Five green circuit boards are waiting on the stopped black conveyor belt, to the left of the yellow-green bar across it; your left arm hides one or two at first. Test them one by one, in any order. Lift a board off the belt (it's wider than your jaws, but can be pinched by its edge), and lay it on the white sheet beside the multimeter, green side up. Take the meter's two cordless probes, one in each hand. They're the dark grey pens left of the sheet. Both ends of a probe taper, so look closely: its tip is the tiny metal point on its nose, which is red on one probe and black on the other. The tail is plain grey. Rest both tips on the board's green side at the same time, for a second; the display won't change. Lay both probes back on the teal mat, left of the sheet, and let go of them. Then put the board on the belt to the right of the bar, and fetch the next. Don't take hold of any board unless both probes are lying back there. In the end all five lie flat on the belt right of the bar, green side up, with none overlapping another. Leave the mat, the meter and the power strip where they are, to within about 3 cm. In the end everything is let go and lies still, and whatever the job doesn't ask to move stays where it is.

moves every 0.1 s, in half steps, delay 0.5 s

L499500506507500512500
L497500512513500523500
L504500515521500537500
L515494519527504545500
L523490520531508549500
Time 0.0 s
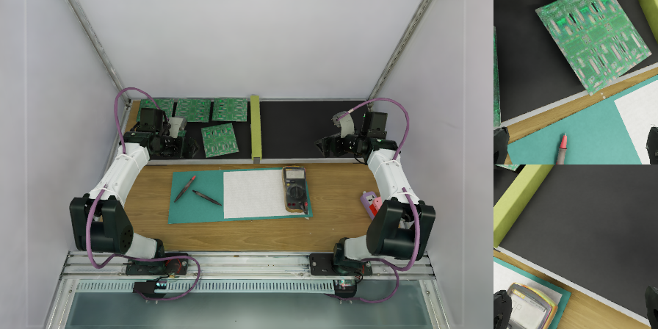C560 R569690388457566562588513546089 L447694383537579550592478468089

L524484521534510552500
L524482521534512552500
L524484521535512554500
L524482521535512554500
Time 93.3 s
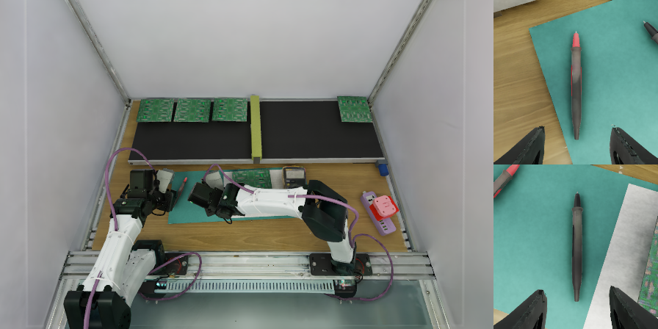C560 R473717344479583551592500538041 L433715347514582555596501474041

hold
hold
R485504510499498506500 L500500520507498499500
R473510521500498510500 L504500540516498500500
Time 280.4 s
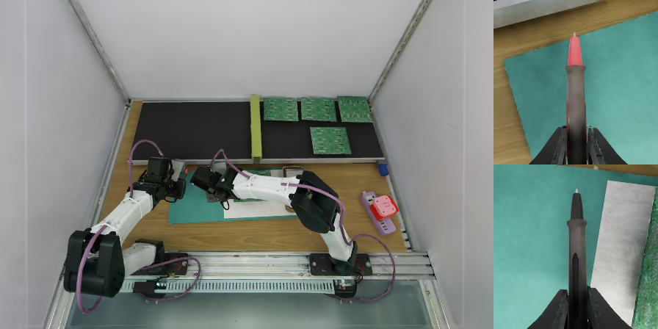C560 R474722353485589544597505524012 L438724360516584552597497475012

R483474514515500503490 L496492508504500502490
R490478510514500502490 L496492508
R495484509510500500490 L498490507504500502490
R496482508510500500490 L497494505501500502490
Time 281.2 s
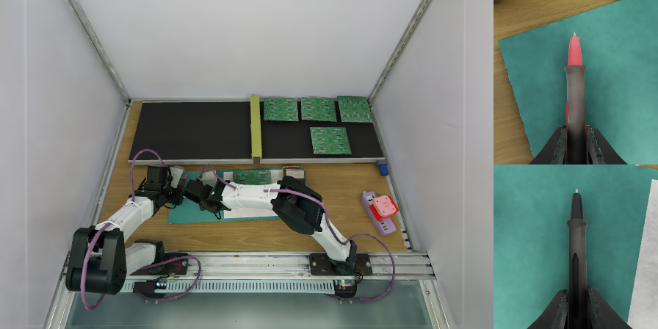C560 R467732353484584552596501528012 L436731358515584553596499474012

R510476503505502496490 L496490508
R508476504505502496490 L496488508
R508476504505502496490 L498488507
R510476503505502496490 L498490507
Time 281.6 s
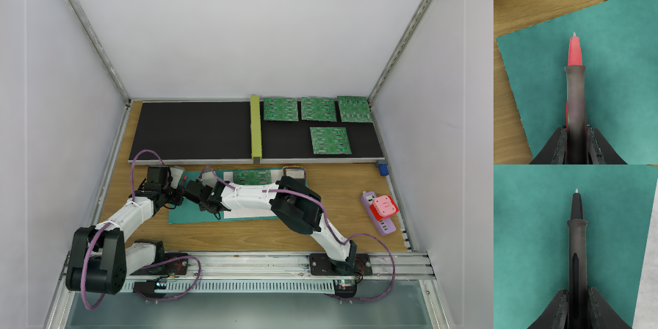C560 R467733353484584552596501528012 L436731357515584552596499474012

R508476504505502496490 L498490507
R508476504506502498490 L498490507
R504476505507502499490 L499490508
R499474506506502501490 L499490508
R497476502 L499488508
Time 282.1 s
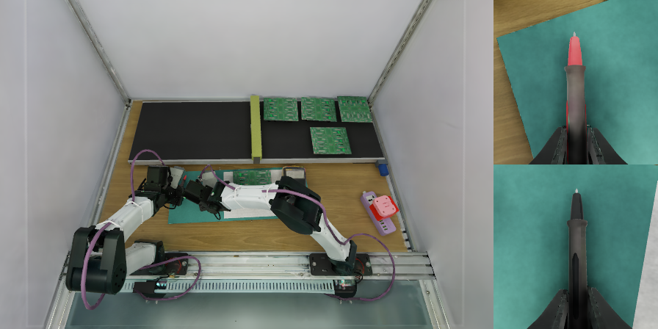C560 R467733353484584552596501528012 L436731357515584552596499473012

R494476502 L499492506
R490476503503500508490 L500496503
R488476504503500508490
R488478504502500509490
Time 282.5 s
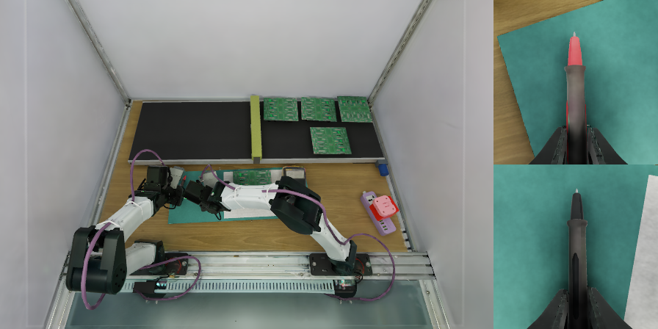C560 R469733353487584552596497528012 L436731357515584552596499473012

R490484503502500506490
R491492502
R493498501
R496502501
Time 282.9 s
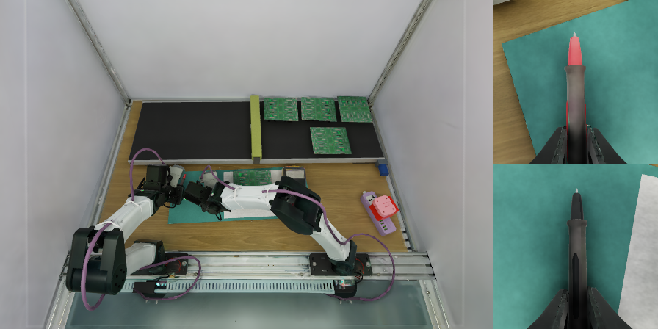C560 R469733353489584553596495528012 L436730358515583553596500473012

R496504501
R497504502
R498502501
R498504501
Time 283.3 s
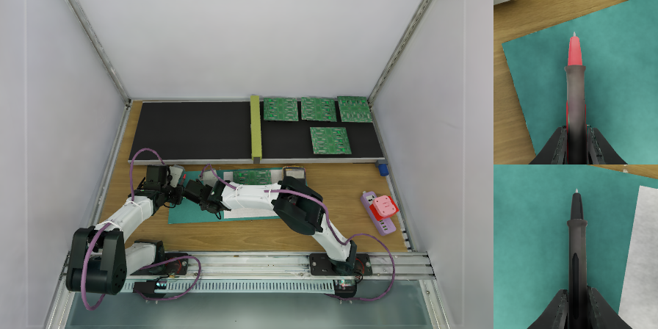C560 R468730354487583554596497528012 L436730358515583553596500473012

R500504500
R500504500
R500504500
R500504500
R502504499
R502512499 L500508500
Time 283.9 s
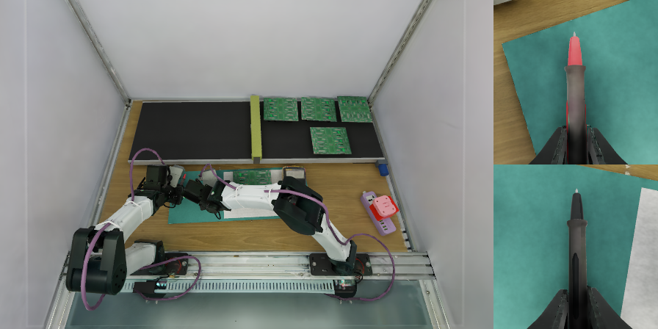C560 R468730354486583554596498528012 L436730358515583553596500473012

R502522499 L500516500
R502530499 L500524500
R504538499 L502532499
R509544498 L501536494
R513550494497500492490 L500538490
R518552494495500491526 L500530490497500500526
R521552491494500489526 L500524490498500501526
R524552491496500488523 L500520490497500500523
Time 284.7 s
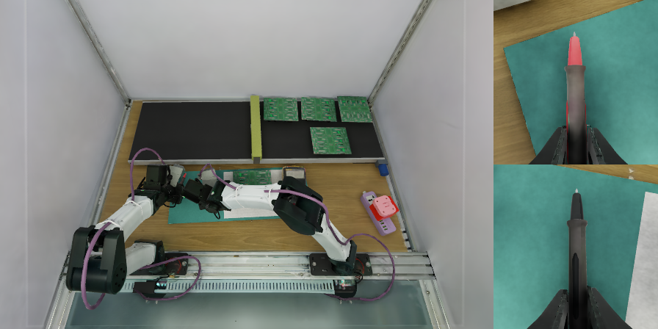C560 R467729354484582555596500528012 L436730359515583554596500473012

R524552491494500487500 L499522486
R525552490494500487500 L499524486
R525552490494500487500 L500524484
R524548491494500487500 L499522486
